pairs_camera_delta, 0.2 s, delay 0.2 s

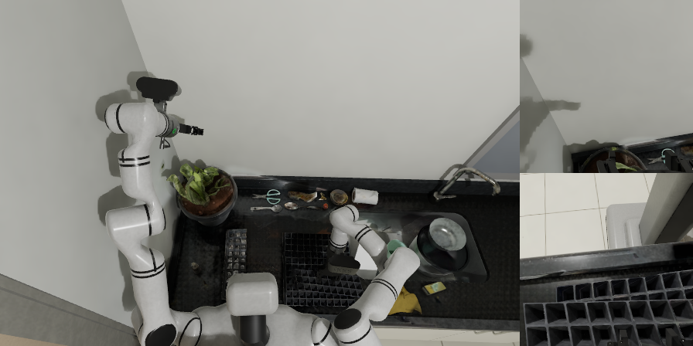R 254 405 1163, -6 82 57, -99 -10 5, 46. L -212 -128 917, 11 -7 99, 98 16 -10, 62. Camera 1283, 0 -56 -83

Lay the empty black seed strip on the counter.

R: position x=-1 y=+3 z=+5 rotation rx=+0.1 ry=+0.0 rz=+0.0 grip=-33
